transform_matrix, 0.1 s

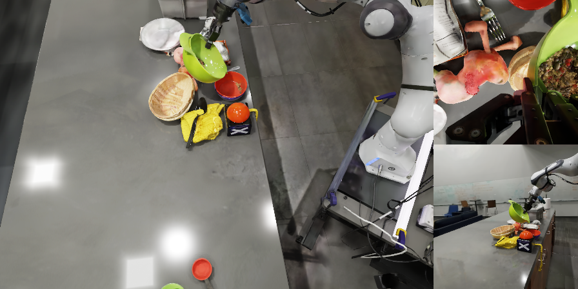R 769 56 198, 16 50 -85, -52 78 36, 5. Camera 281 767 1033, 24 -38 -89, -85 -53 0
matrix: -0.841 -0.516 0.164 0.769 -0.380 0.778 0.500 0.056 -0.386 0.358 -0.850 0.198; gripper: 0.005

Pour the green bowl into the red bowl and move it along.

matrix: -0.796 -0.548 0.257 0.762 -0.332 0.750 0.573 0.052 -0.506 0.370 -0.779 0.183; gripper: 0.000
